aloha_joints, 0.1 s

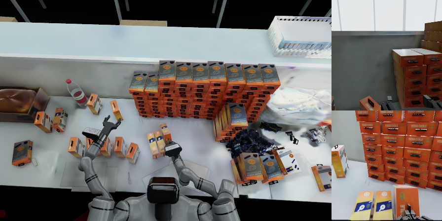R joints 24 115 -145 -93 -28 54 70, 429 -23 139, 80 25 -54, 30 -96 -1, 2. L joints -12 -119 48 86 110 56 -122, 518 324 289, 93 -25 -26, -26 -96 0, 66. Camera -21 -10 1352, 49 1 -87, 2 -100 0
[-0.205, -2.073, 0.843, 1.503, 1.922, 0.979, -2.121, 1.00, 0.412, 2.013, -2.523, -1.619, -0.480, 0.948, 1.221, 0.03]

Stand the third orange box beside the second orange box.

[-0.205, -2.073, 0.843, 1.503, 1.922, 0.979, -2.121, 1.00, 0.376, 1.992, -2.602, -1.617, -0.489, 0.967, 1.266, 0.00]
